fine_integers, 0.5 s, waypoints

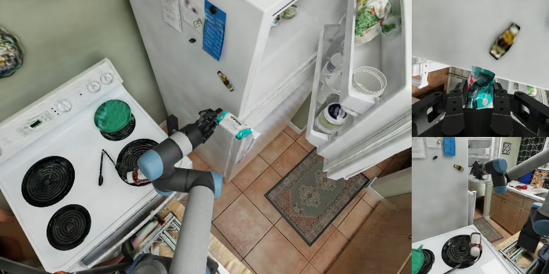R 480 185 416, 94 -25 -25, 28 11 95, 32. Camera 139 33 1099, 34 20 -92, 50 -86 0
47964,18483,41586,13963,12854,7861,3247

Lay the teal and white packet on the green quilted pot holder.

53821,44326,30928,12073,19858,8592,0
